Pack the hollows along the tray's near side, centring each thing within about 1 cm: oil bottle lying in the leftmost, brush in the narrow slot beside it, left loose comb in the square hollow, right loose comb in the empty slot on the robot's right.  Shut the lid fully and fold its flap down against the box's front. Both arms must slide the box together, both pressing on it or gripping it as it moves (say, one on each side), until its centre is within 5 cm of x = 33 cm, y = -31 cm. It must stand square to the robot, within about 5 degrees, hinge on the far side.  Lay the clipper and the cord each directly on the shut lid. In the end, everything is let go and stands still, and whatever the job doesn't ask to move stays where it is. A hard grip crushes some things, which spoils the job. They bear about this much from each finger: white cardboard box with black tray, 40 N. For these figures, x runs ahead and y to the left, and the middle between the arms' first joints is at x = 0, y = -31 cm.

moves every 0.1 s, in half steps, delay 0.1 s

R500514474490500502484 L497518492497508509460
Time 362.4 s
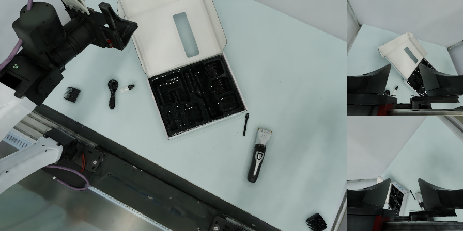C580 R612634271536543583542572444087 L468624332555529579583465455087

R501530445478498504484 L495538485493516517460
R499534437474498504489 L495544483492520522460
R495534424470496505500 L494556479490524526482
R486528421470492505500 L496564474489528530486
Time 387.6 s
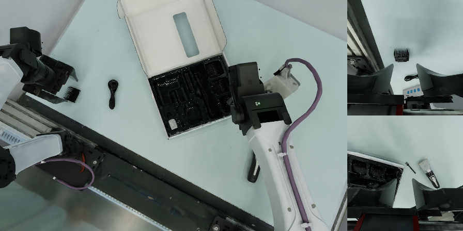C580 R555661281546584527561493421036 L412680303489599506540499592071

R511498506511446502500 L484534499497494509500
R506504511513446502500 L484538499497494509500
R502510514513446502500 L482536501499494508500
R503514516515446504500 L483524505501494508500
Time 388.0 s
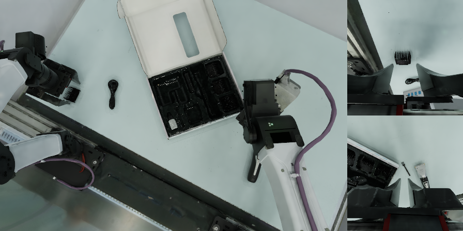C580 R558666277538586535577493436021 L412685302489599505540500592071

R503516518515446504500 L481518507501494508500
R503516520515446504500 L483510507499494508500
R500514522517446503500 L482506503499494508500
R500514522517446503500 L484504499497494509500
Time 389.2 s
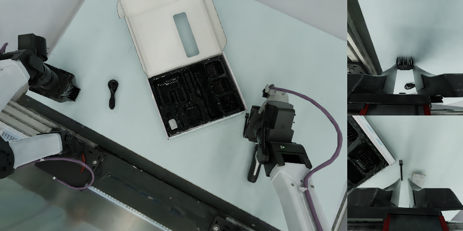C580 R563678273514586549597497477021 L409688303485599504537501593046

R493480519508498501500 L508440499500504500489
R494486515 L511410502502506500490
R496490511 L509416505504506499490
R496490511 L516412497502508500490
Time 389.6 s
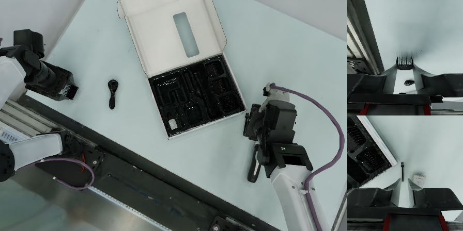C580 R562677274514585551598497478021 L409679305485599506537500593046

R499492508 L522414486498508498490
R501496504 L524406486496508499490
L548420486500514500490
R502504498 L571442478498520498490
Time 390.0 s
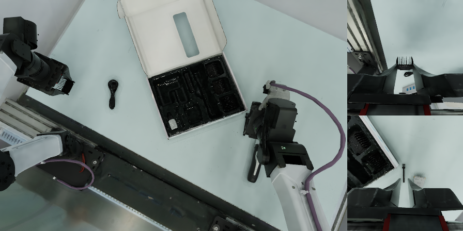C580 R562675276513584553598498479021 L412670305485599506540500592046

R501504496 L582464470496522499490
R501504496 L586474471498520498490
R499504496 L586478479502516498490
R499504496 L592480482504516497490
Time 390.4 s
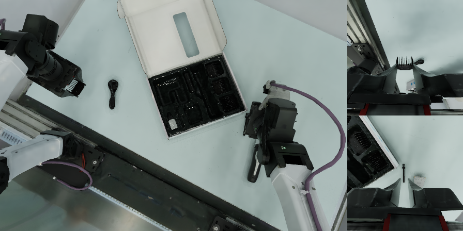C580 R562675276513584553598498479021 L426667301485599506554503584046

R499504496 L567482488504510497490
R499504496 L567484490504508497490
R500504498 L571488490502510498490
R499504496 L589490487500516498490
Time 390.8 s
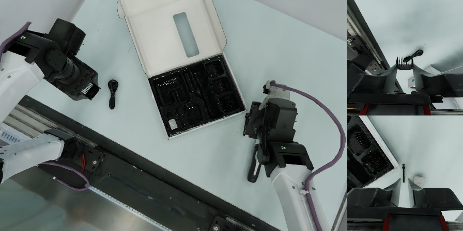C580 R562675276513584553598498479021 L435666299486599508559501580046

R500504498 L571488490500514498490
R500504498 L571488490502512498490
R499504496 L575488489502512498490
R500504498 L591488486502516498490
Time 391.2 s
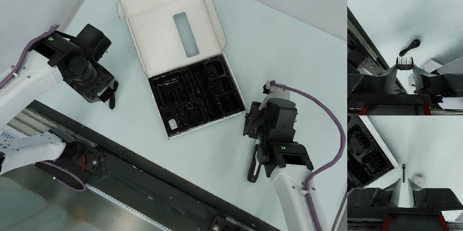C580 R562675276513584553598498479021 L447666297487599509567502575046

R500504498 L573488489500514498490
R500504498 L571490490500512498490
R500504498 L575488489501512496490
R500504498 L593488486501518496490
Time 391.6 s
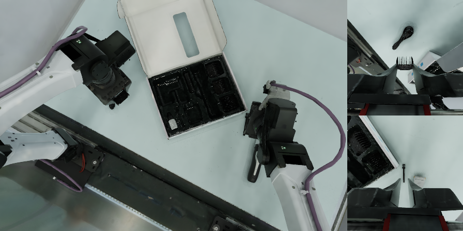C580 R562675276513584553598498479021 L458666296487599510573502569046

R500504498 L575490485499516496490
R500504498 L575490487499514496490
R500504498 L577490487499514496490
R500504498 L595488484499520496490
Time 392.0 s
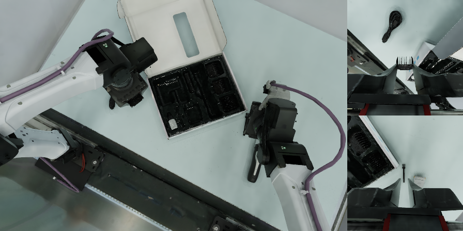C580 R562675276513584553598498479021 L469666294488599512578502562046

R500504498 L576490481499518496490
R500504498 L572490481497516496490
R500504498 L574488481497516496490
R500504498 L592488480497520496490
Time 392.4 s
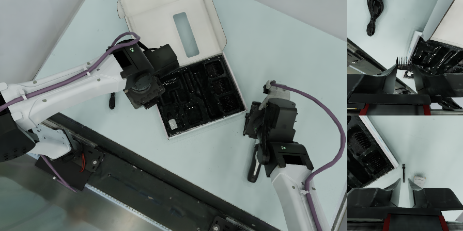C580 R562675276513584553598498479021 L481667293490599513584501555046

R500504498 L573492475498518498490
R500504498 L568492472496518501490
L569490474496518501490
L583486476496522499490
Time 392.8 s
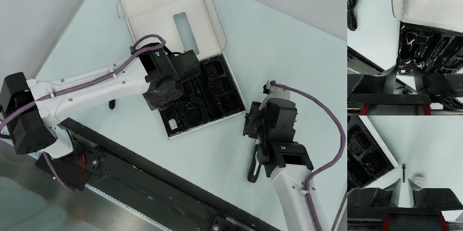C580 R562675276513584553598498479021 L495667291492599515589500547046

L567492474496520501490
L552494473494518503490
L538490475494516503490
L539488477494516501490
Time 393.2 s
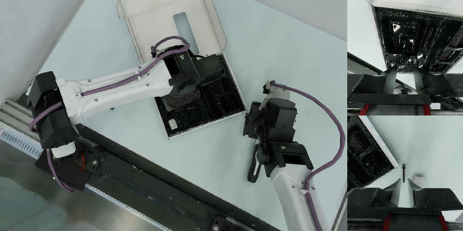C580 R562676276513584553598498479021 L506667290494599516591499541046

L534490476494516501490
L528490475494516503490
L523490478494514503490
L520490476494514503490
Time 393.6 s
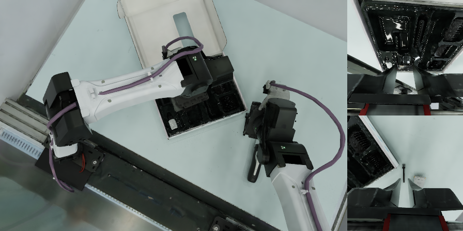C580 R562676276513584553598498479021 L511667289494598516593499537046

L516490477494514503490
L517490479494512501490
L517492479494512501490
L511492480494512501490
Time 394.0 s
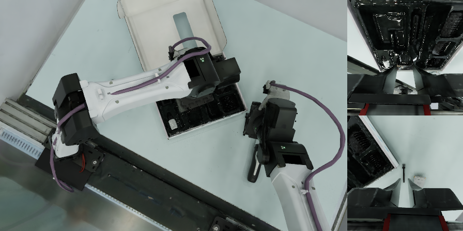C580 R562676276513584553598498479021 L514667289495598516594499534046

L507490481494510501490
L503490479494510501490
L503490479494508501490
L503490481494508501490
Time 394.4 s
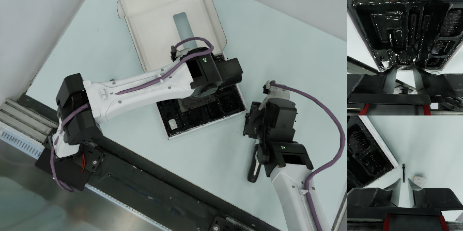C580 R562676276513584553598498479021 L514667288494598516594500534046

L503490481496508501490
L503492483496508501490
L500496486496504501490
L499498492
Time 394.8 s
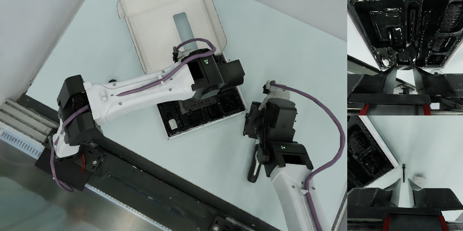C580 R562676276513584553598498479021 L515666287495599516595500531046

hold
hold
hold
hold
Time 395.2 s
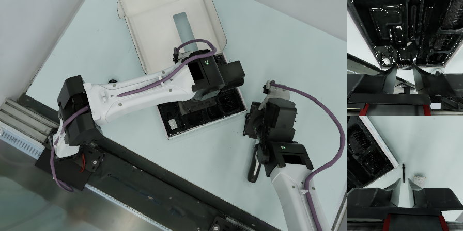C580 R562676276513584553598498479021 L515666286494599514595501530046

R500526502 L503512491
R501550508500498500500 L502526477
R500568510 L502536477
R501566518 L502542477
R502540526512498498500 L507528491501496496490
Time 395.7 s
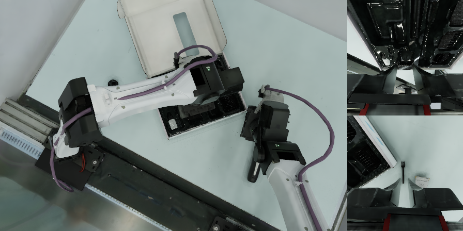C580 R561685273513587547598497479021 L514670283492599514596504528046

R504516534516498499500 L508518501503494493490
R503508530514498498500 L509512503503494493490
R503512520508498499500 L504510501503494495490
R502512512 L502506500501494496490
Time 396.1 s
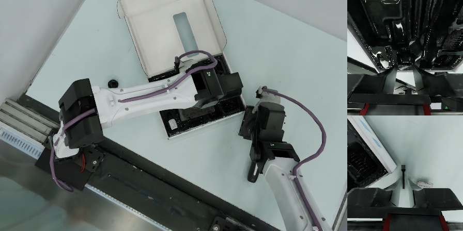C580 R562688276513585552598498479021 L515673282493599514596503529046

R501512508 L502504500501496496490
R503512504
R502512502
R502512502
